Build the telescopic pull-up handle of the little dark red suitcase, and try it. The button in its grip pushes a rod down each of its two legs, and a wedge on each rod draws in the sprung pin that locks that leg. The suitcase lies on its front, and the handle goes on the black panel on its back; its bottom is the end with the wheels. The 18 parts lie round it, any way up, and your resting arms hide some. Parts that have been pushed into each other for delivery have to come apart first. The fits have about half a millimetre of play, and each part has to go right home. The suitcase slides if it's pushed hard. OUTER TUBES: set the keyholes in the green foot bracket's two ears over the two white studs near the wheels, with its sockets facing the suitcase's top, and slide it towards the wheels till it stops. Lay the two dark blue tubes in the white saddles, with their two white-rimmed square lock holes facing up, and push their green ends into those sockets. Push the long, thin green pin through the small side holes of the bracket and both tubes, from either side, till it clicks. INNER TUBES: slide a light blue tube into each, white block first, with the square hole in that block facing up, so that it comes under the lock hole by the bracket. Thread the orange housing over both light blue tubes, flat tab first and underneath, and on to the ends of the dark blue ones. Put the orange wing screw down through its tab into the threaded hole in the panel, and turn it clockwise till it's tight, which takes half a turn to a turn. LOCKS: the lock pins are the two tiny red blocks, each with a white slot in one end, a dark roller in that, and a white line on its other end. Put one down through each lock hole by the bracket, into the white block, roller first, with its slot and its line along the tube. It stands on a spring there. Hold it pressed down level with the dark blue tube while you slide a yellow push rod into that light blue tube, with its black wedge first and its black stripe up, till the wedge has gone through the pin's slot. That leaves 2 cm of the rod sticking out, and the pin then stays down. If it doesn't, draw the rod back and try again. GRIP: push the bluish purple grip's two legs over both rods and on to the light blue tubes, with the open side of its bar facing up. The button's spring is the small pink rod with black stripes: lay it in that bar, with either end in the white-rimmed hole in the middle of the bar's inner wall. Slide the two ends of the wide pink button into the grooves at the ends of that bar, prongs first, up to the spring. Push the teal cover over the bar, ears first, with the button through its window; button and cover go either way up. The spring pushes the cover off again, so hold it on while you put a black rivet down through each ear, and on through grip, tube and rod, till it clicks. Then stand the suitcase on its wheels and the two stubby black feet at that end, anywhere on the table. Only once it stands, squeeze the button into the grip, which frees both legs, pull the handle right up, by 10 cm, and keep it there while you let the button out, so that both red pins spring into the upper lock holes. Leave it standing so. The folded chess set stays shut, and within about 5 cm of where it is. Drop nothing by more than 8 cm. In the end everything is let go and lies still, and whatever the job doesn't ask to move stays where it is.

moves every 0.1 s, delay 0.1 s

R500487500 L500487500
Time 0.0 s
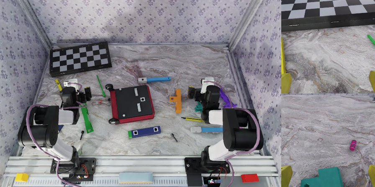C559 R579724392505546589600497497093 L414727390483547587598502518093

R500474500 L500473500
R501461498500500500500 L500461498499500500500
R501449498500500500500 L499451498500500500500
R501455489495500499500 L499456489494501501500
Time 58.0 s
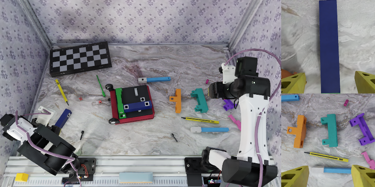C559 R581679358496588546600502505051 L395728336519586547593501462057

R504500499
R502501500
hold
hold
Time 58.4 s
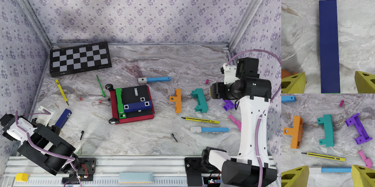C559 R582678357499588547600500503051 L395728336519586547593501462057

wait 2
L501509502
L501517505
L500520506
L495518509
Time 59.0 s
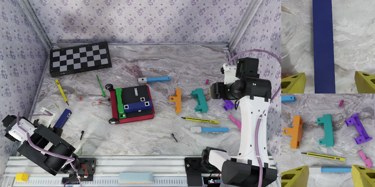C559 R582679357499588547600500503051 L397731336521587546592498461057

L491515510501498502500
L491514511501497503500
L491513510501497503500
L492513509501497503500
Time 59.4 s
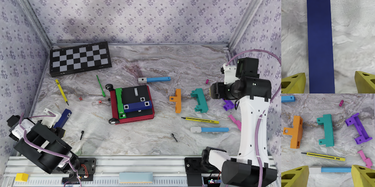C559 R582679357499588547600500503051 L398736337521587545592498461057

L491509508501497502500
L491506507500498502500
L491503506500498502500
L492503505
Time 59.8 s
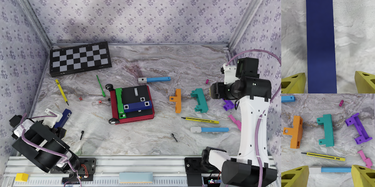C559 R582679357499588547600500503051 L398738338521586546592498461057

L492502504500498502500
L492502504
L493501504
L495500503
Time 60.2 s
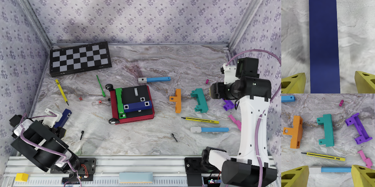C559 R582679357499588547600500503051 L397739339520587546593499462057

L496499502
L497499501
L498499501
L498499501
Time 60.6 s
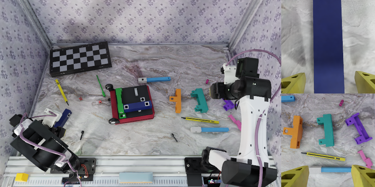C559 R582679357499588547600500503051 L396739339519587546593499463057

L499499501
L499499501
L499498501
L499498501
L499498501
L499499501
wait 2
L500499500500500500460
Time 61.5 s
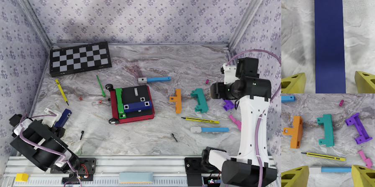C559 R582679357499588547600500503051 L396739339519587546593500463057

L500499500500500500460
L500500500500500500476
L500500500500500500488
L500500500500500500488
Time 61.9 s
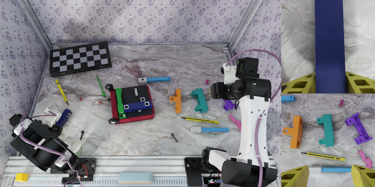C559 R582679357499588547600500503051 L395739339519587546593500463028

L500500500500500500488
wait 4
R488491505502495500500 L502485502501501501490
R477482509503490499500 L503471504502502501490
R458471517506483499500 L513460515508507502490
R446463522508480499500 L525458523512512503490
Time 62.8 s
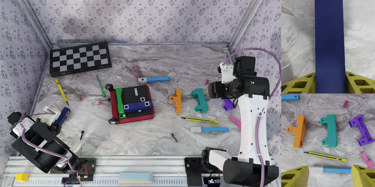C559 R576676360494588547599500512051 L394732342515586549592506461028

R438466523509478500500 L546463533517519502490
R435473522508477500500 L557464540521524501490
R432482521507476500500 L563463543526528502490
R429485522508475501500 L564464542528529503490
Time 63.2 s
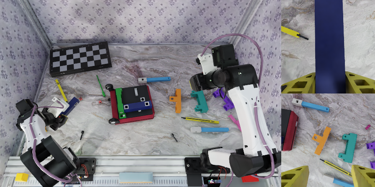C559 R554670365480586547591499541051 L410721353525578557577520440028

R426488523510474502500 L565465540531530505490
R424490523511472503500 L567467536532531505490
R423494521512470503500 L567468533534531506490
R421496519512469504500 L566466532536530507490
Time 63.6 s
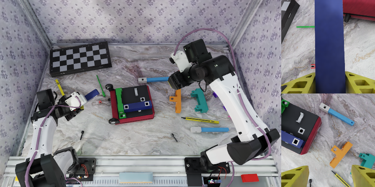C559 R534672369470586542579498561051 L429713363540566564554539425028

R425498514511469505500 L565464530539530508490
R429498512510470507500 L564463529541529508490
R441498511510475507500 L562465527544527509490
R450498510509480507500 L561465525546525509490
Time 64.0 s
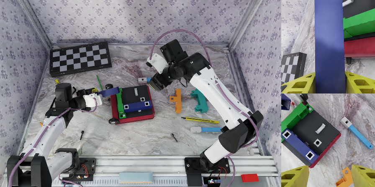C559 R514677372460585534560496580051 L452705370560549564524565428028

R461498510509486507500 L560463524549523509490
R468499511508490506500 L559459524552521508490
R477497509506493506500 L555457523553518506490
R483498506504494504500 L552451522554516503490
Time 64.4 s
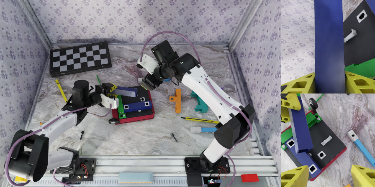C559 R506679374454582534551494586051 L474702375575533558499587451028

R486498503503495504500 L545446521551512500490
R487497502503495503500 L539444519549509498490
R488497501503495503500 L529450515541505497490
R488497501502495503500 L521458512534503496490
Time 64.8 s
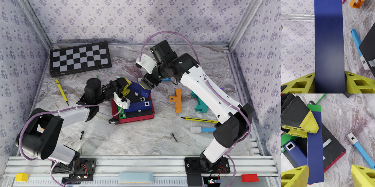C559 R504680375453581534550493586051 L489696379584516552490598486028

R490498501502496503500 L511466508525500496490
R493499501501497502500 L504471506519498496490
R496498500 L500475505515498497490
L499479505512497497490
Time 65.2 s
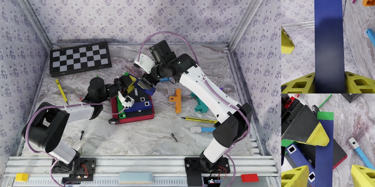C559 R502679375450580534547493588051 L494692380586507551490600502028

L498481505510497497490
L498482505510497497490
L499484504508498497490
L499487503507499497490
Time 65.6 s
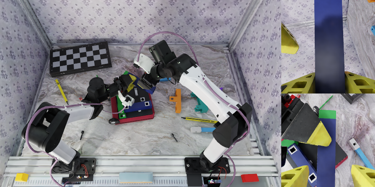C559 R502679375449579533547493588051 L493689381585503553491599508028

L500491502504499498490
L500496501
L499500501
hold
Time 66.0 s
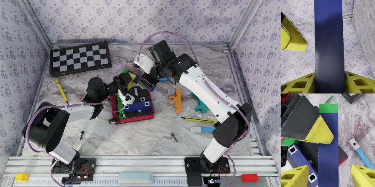C559 R502679375449579533547493588051 L493686382585500553493599512028

hold
L500502500
L500502500
L500502500
L500502500
L500502500
L500502500
L500502500
R496508503500501499500
R491517505
R489521507
R489522508
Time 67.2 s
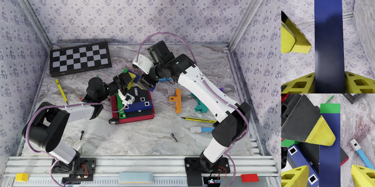C559 R500681375449580532546493589051 L493686382584499553493599512028

R491518510501503499500
R492515511502504500500
R495510509502504500500
R498508507502504500500
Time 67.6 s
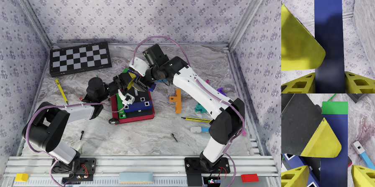C559 R497686377449580531545493589051 L493686382584499553493599512028

R500504505501504500500
R501504504501503500500
R501504504501503500500
R501504503501503500500
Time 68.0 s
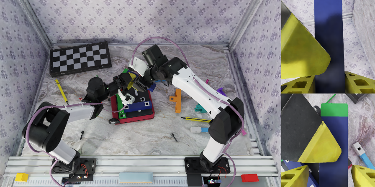C559 R496687377449580532545493589051 L493686382584500554493599512028

R502503503
R501500502
R500498501
hold
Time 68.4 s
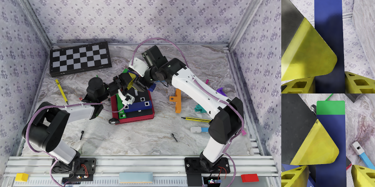C559 R496688378450580534548492588051 L493687382584500554493599512028

hold
hold
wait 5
R501499499500500500466
R501499499500500500466
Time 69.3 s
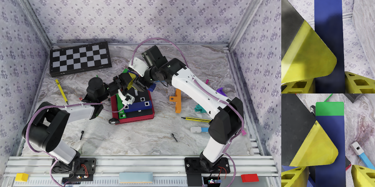C559 R496688378450580534548492587036 L493687382584500554493599512028

R501499499500500500482
R501499500500500500488
R501499500500500500488
R501499500500500500488
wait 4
L500500500500500500521
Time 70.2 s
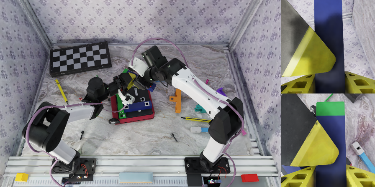C559 R496688378450580534548493588030 L493687382584500554493599512028

L500500500500500500521
L500500500500500500515
hold
hold
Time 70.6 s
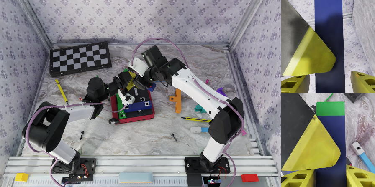C559 R496688378450580534548493588030 L493687382584500554493599511047

hold
L490500495
L481501490
L475501484
L470501479
L476500479
L482502481
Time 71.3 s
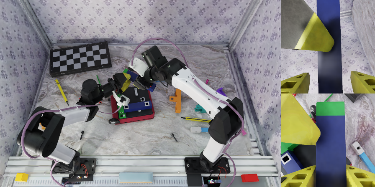C559 R496688378450580534548493588030 L486686380584499555493599512047

L489504485
L494506488
L496506491
L496506492
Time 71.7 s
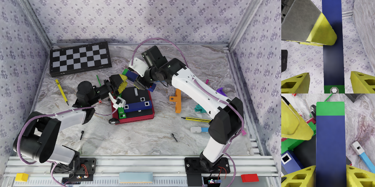C559 R496688378450580534548493588030 L484685377584498554494599513047

L496506492
L496506493
L496504494
L497502497
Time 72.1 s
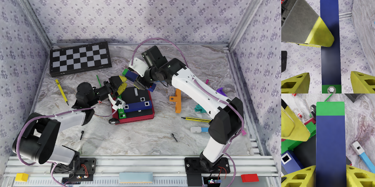C559 R496688378450580534548493588030 L483686376584499554493599512047

L499502499
hold
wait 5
L492500498492496499500
R499499499 L485499496485492498500
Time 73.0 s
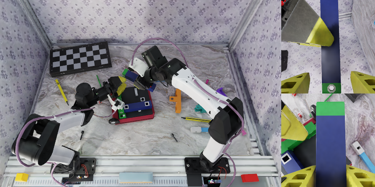C559 R496688378450580534548493588030 L483686375585500553493599511047

L474497493476487495500
L466497494469482493500
R502510503499493495490 L461505495462478491500
R504521506498485490490 L459512495457475490500
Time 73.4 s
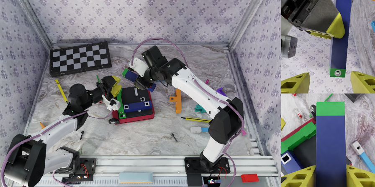C559 R496688378451580533547492588030 L474681371578506562501599490047

R506537509496474484490 L457514495455473489500
R505555511493466481490 L455510495455470488500
R506566507489461481490 L453503495457468486500
R506566500487460484490 L452502492458467485500
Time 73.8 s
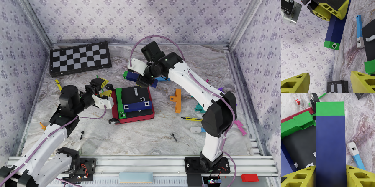C559 R498695383456586525527486595030 L464682368564523573517589457047

R504553495488464490490 L451504490459465484500
R503542493488468494490 L451504487460465484500
R495532489490476497490 L452503485462464484500
R489528488490483499490 L452500483464463484500
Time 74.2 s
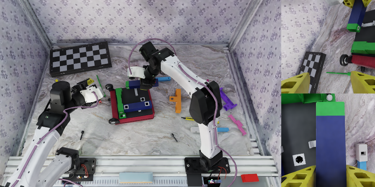C559 R500708386463593506495491599030 L450682365544544578547563438047

R485525485491489499490 L453500482466462484500
R483524486491493500490 L453500481467461484500
R485521486491495500490 L454503481468460484500
R488519488491496500490 L454502480469459485500
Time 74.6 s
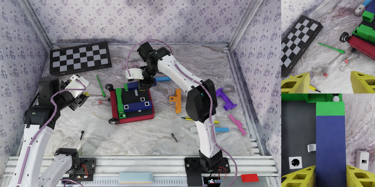C559 R497711385463593502485492599030 L435680361524563574578533447047

R492517490492498500490 L457500479472461487500
R495517491492498500490 L459498480475462488500
R495518490492498499490 L465498481479467490500
R496518490491498499490 L470498482481471492500
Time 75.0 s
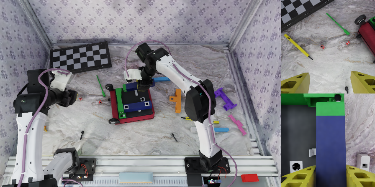C559 R496711385463593501484492598030 L422680357508580560597508477047

R496516491492498499490 L477496485486477495500
R497510492495499499490 L482496488489482497500
R498503495 L489497491493489499500
R499498497 L493496495496494500500
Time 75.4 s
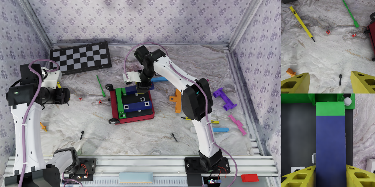C559 R495716383464593495483499599030 L415681352501588548600499501047

R501498499 L495495498498497502500
R502498500 L495493500
R502498500 L495493501
R502498500 L496493501
